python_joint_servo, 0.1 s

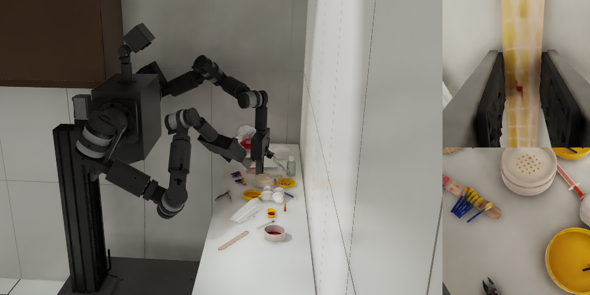R joints 151 -90 37 111 40 -95 -150, 410 -65 120, 46 54 -71, 77 -64 0, 86. L joints -29 111 -147 44 40 84 -44, 483 113 12, 0 0 -100, -17 -99 0, 15. Camera 526 -1776 800, -10 93 -34, 99 10 0
right.servo_j([2.630, -1.576, 0.650, 1.933, 0.697, -1.653, -2.610])
right.gripper.move(0.086)
left.servo_j([-0.501, 1.935, -2.564, 0.772, 0.695, 1.461, -0.769])
left.gripper.move(0.015)

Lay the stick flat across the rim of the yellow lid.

left.servo_j([-0.506, 1.934, -2.567, 0.769, 0.693, 1.467, -0.768])
left.gripper.move(0.010)
